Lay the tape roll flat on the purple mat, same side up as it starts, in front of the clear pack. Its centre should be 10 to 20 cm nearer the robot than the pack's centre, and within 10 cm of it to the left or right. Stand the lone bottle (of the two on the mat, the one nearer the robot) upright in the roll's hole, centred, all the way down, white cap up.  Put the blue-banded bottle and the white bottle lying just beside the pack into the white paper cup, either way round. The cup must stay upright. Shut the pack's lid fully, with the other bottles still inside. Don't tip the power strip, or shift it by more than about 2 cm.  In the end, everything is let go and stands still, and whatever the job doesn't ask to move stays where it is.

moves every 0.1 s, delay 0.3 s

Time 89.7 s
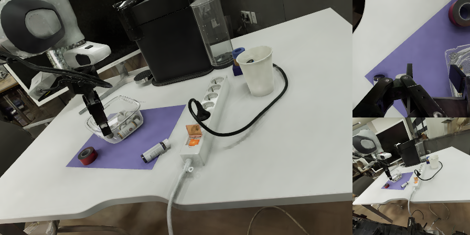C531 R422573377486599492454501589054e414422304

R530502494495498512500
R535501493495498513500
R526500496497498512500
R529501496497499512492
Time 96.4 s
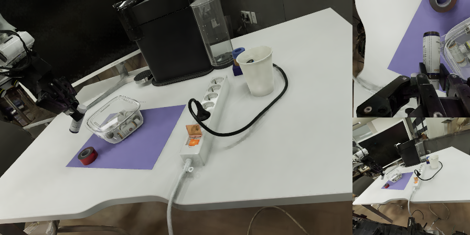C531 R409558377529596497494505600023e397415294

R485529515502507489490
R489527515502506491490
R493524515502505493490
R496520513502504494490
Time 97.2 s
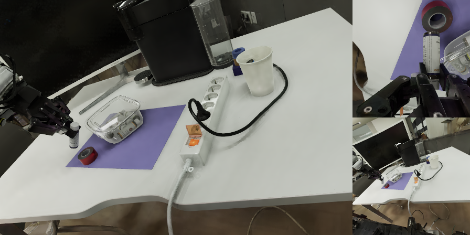C531 R400569379543590496505502600023e395421306

R498512510502502495490
R499510510501501496490
R500507510501501496490
R501505510502500497490
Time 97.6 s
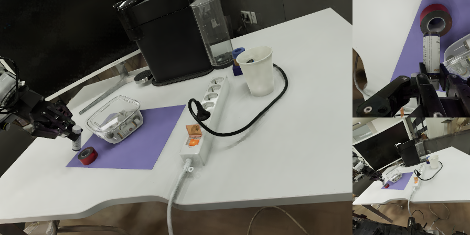C531 R400572379546589496507502600023e395423310

R501503509502500497490
R501503508502500497490
R501503508
R500503507
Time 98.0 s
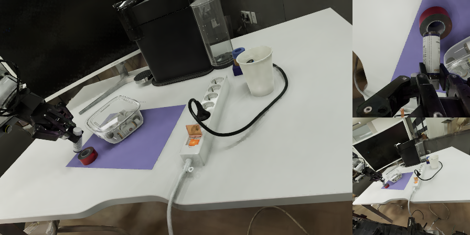C531 R399573380547588495507502600023e395424311

R500503505
R500502503
hold
hold
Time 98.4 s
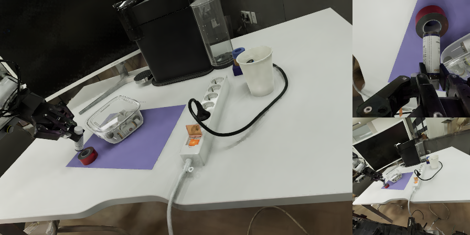C531 R400573381548588497507500600023e395425312

hold
hold
hold
hold
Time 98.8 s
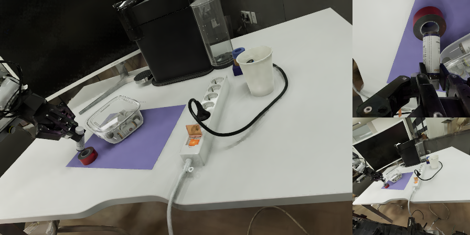C531 R400574382549587497507500600022e395425313

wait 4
R500503499
R500507500
R500511500
R500514500
R499514500
R499512501
R498509503
R498507504
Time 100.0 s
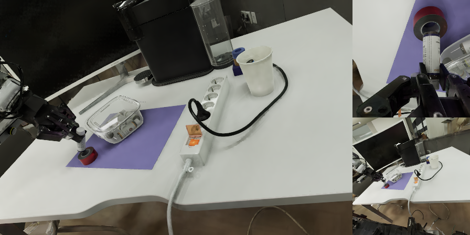C531 R400575381549587497507500600022e395426314

R498507504
R498507504
R498507504
R499506503
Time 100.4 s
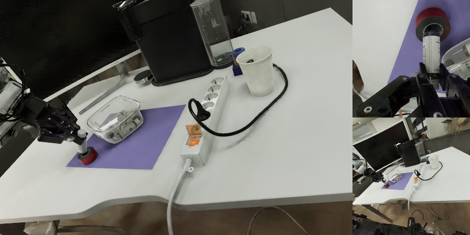C531 R400576381550587496507500600022e395427315

R502504502
R504502501
R506500500
R507498499
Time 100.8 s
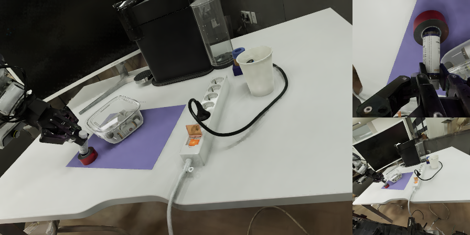C531 R400578382549587496507500600022e395428316

R505498499
R504498498
R503498498
R502499498
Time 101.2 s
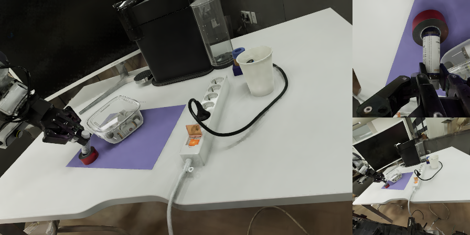C531 R402578382549587497507500600022e396428317

R502499498e495498497
R502499498e495498498
R501499497499499500490
R499499496498499499490
R497500496498499498490
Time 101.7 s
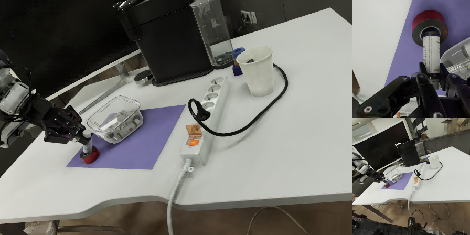C531 R402579383549587497507499600022e396428317

R498500496498500496490
R498501496498500494490
R499501497498501492490
R498501499498501490490
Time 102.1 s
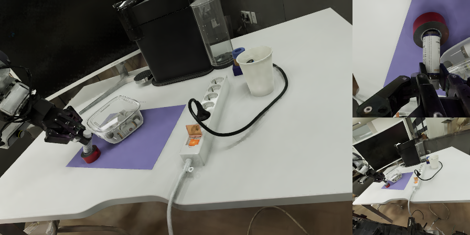C531 R402579383550587498506499600022e394428317

R498500502499502488490
R498500504500502487490
R499501506500501486490
R499502506500501486490e478515514
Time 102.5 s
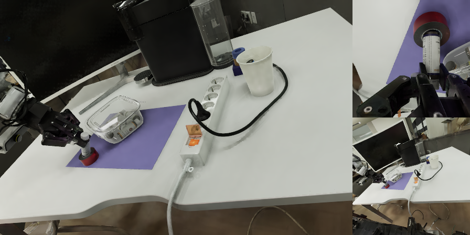C531 R401579381555583496506502600022e391429318

R499502507500501486490e476516514
R499502506500501485490
R498502506500502485490
R497503506500502485490
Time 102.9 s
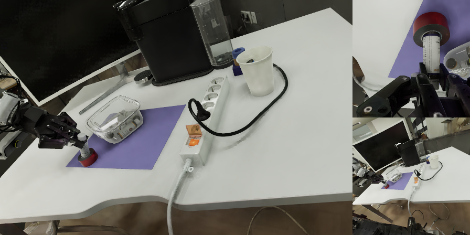C531 R399579381564577495505502600022e387432320

R497503506500502485490
R497503506500502485490
R497503507501501485490e471524514
R497504507501501485490e468526512
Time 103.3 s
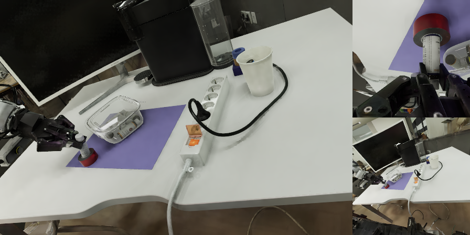C531 R398579381572569495506502600022e381435323

R497504506501501484490
R495504504500502485490
R495504504500503486490
R496505504500503488490
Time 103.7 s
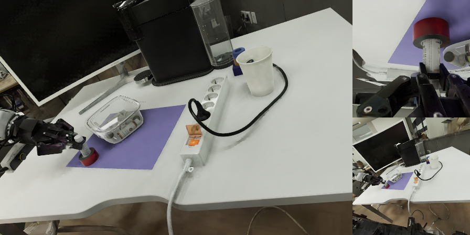C531 R397580381581558495504502600022e374441326

R498506504500504490490e476524507
R499505503501504493490e480518504
R499502502501503495490
R498501502500502497490
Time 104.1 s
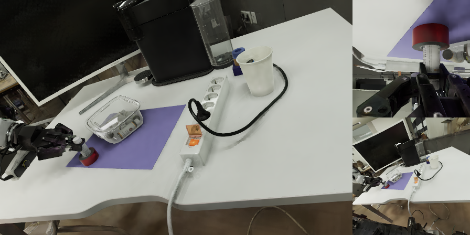C531 R396581382587550495504502600022e368446328

hold
hold
hold
hold
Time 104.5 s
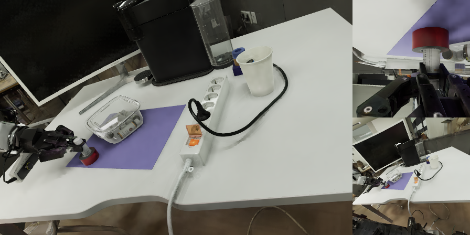C531 R396582382589546495505501600022e364449328

hold
hold
hold
hold
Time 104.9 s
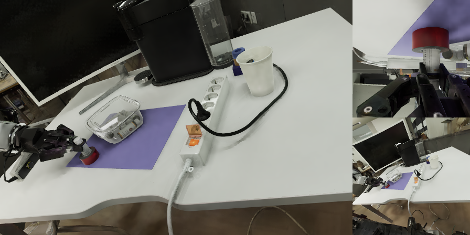C531 R396582382589546494507501600022e364449328

hold
hold
R500501499500500501523
R500501499500500501523
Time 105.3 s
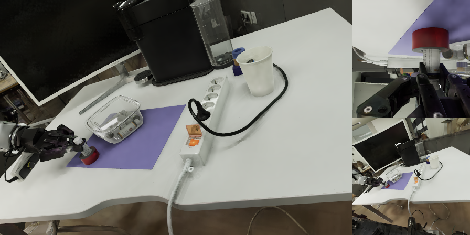C531 R396582383589545493507501600022e363450329

R500501499500500501523
R500500499500500501515
R500500500500500501506
hold
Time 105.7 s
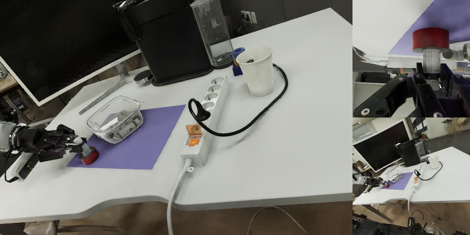C531 R396582382589545493507501600035e363450329

hold
hold
hold
hold
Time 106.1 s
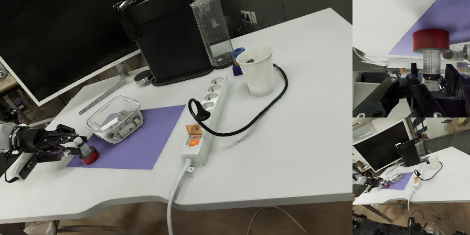C531 R396582382589545493507501600045e363450329

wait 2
R488488500
R474478501
R463459503
R457441503e487474473
R461436502e486472470
R466438500
R480456498500499497500
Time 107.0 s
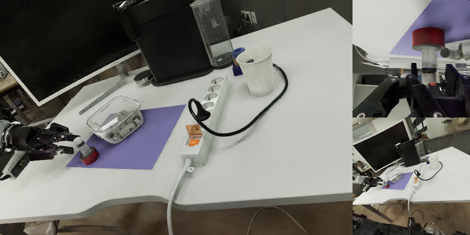C531 R390578383588547493508501600045e363448327

R492474498500500497500
R501488498500500497500
R505494497500501496500
R505495497500501496500
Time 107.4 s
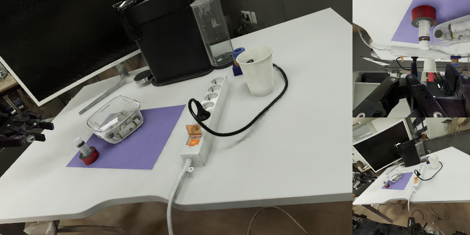C531 R378562384587548494506501600045e361441320

R503496496500500496500
R501497497500500497500
R500498497
hold
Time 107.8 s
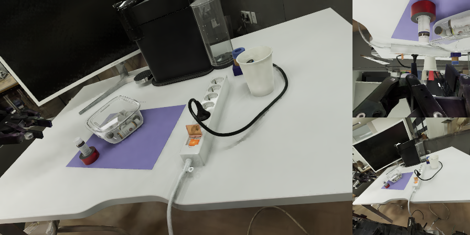C531 R380561384588547493507501600045e360440319

hold
hold
hold
hold
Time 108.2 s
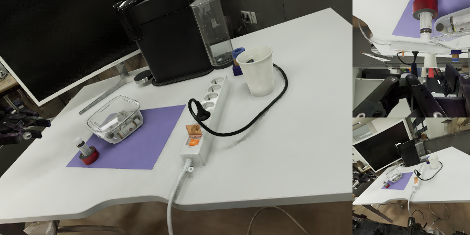C531 R379560383589545494507501600045e360440319

hold
hold
hold
hold
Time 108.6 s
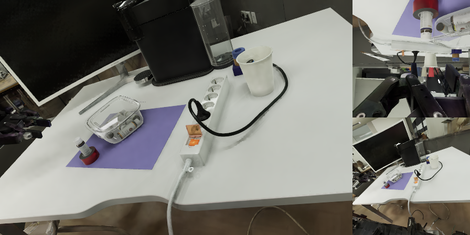C531 R380560383589545493507501600045e360441319

hold
hold
hold
hold
